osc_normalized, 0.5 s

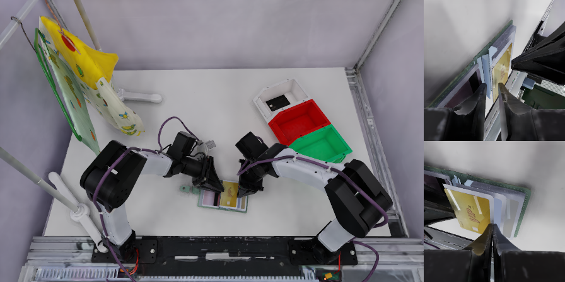R 181 -58 33, 3 34 -94, -12 -93 -34, 0. L 201 9 26, -13 -85 -51, -8 -50 86, 15. Camera -134 2 972, 48 3 -88, 1 -100 -3

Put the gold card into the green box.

[0.000, 0.000, 0.000, 0.000, 0.000, 0.000, 1.00, -0.002, 0.004, 0.002, -0.006, -0.005, 0.006, 0.99]
